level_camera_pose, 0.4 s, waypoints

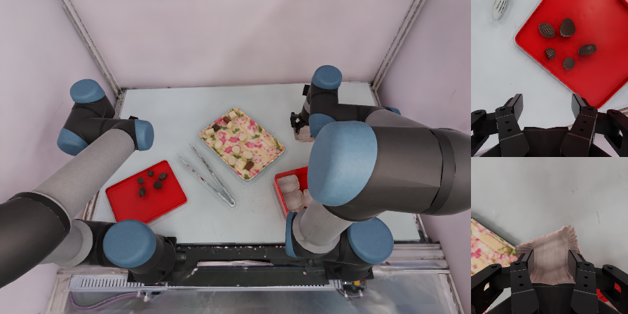R 218 847 604, -2 100 9, 97 4 -23, 43. L -409 817 520, -1 100 -1, -33 -1 -94, 59. Camera 960, -4 86 51, 100 4 0
R555712401498600509597504477043 L398704380499600499467499406059

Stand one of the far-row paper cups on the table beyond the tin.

R553729413498600509597504477043 L398704380499600499467499406060
